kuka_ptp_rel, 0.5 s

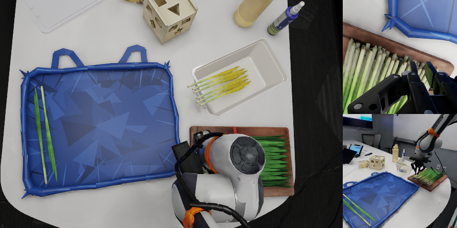R joints 2 3 -3 -151 0 155 68, 435 -6 109, 1 0 -100, 94 34 1, 18. Camera 435 198 853, 17 -15 -97, -1 -99 15

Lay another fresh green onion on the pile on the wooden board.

PTP_REL {A1 8.07, A2 7.88, A3 7.15, A4 11.15, A5 -4.06, A6 -2.91, A7 -2.99}
